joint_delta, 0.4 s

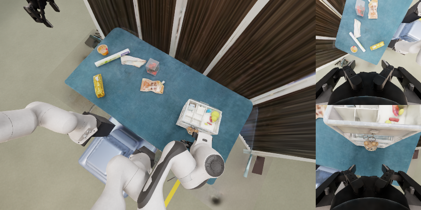R joints -3 -39 -37 -165 -21 135 -81, 294 -436 207, 14 6 -99, 29 -96 -1, 85. L joints 12 -20 10 -107 4 87 42, 394 441 517, 0 0 -100, -90 -43 0, 85. Camera 220 -248 976, 20 14 -97, 56 -83 0

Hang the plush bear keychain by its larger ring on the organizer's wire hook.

R502487502506488476511501
